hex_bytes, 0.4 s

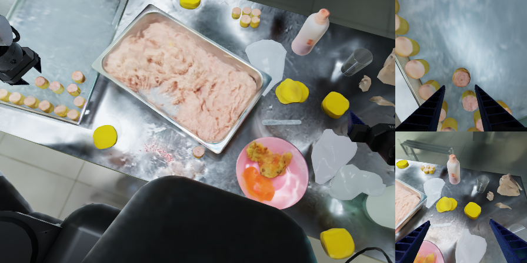R 404 530 195, 5 57 82, 100 0 -7, 103. L -547 733 406, -22 96 16, 60 1 80, 52. Camera 807, 0 96 28, 100 0 0

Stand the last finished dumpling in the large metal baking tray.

80080080080080080000059B8D85137EC7F28127EA
